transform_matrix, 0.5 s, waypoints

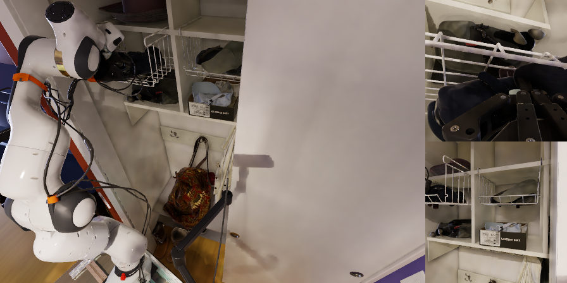R 394 265 239, 57 38 -73, -56 83 -1, 0. Camera -68 -495 575, 62 42 -66, 57 -82 0
matrix: -0.601 -0.558 0.572 0.394 -0.410 0.830 0.379 0.265 -0.687 -0.006 -0.727 0.239; gripper: 0.000

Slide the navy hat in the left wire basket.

matrix: -0.567 -0.616 0.547 0.414 -0.444 0.788 0.427 0.316 -0.694 0.000 -0.720 0.239
